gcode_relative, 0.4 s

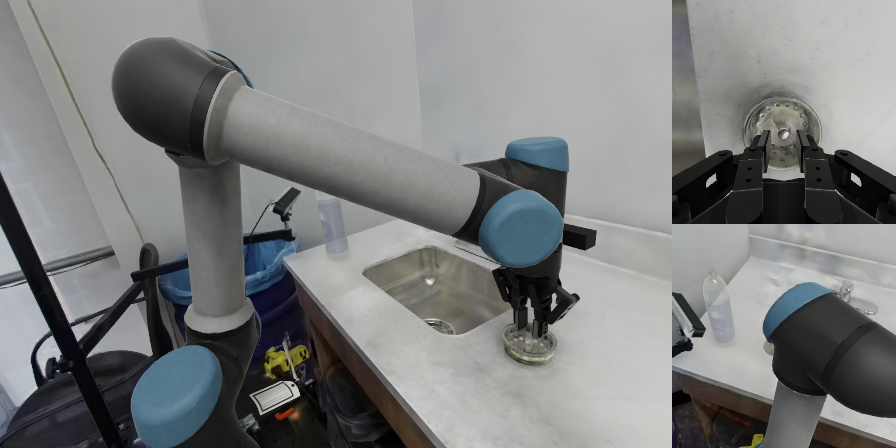R 530 -165 62, 0 0 -100, -6 -100 0, 24. Camera 71 -441 452, 41 85 -33, 86 -48 -16

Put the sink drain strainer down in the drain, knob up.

G91 G1 X3.9 Y0.4 Z-11.4 A0.0 B0.0 C0.0 S24.1
